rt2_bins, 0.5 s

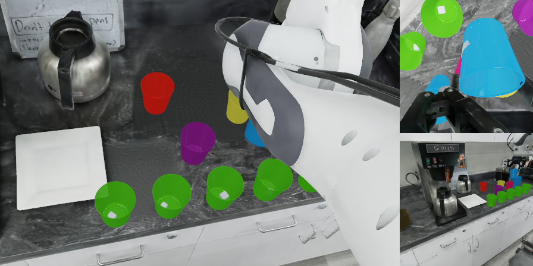R 588 -189 223, 12 -10 -99, 65 76 0, 73. Camera 178 164 854, 49 -26 -83, -24 -96 15

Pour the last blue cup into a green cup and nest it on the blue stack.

0 148 75 137 88 78 143 158
